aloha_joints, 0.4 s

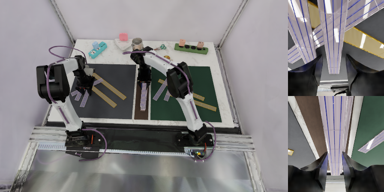R joints 37 133 116 -75 1 42, 319 -25 55, -1 0 -100, -7 -100 0, 27. L joints 6 110 71 -52 0 15, 300 345 16, -2 0 -100, -15 -99 0, 44. Camera -199 -35 866, 49 1 -87, 1 -100 -1
[0.104, 1.915, 1.247, -0.911, -0.007, 0.256, 0.51, 0.650, 2.317, 2.032, -1.304, 0.014, 0.739, 0.32]

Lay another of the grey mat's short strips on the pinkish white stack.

[0.104, 1.915, 1.247, -0.911, -0.007, 0.256, 0.53, 0.651, 2.311, 2.035, -1.317, 0.020, 0.741, 0.24]
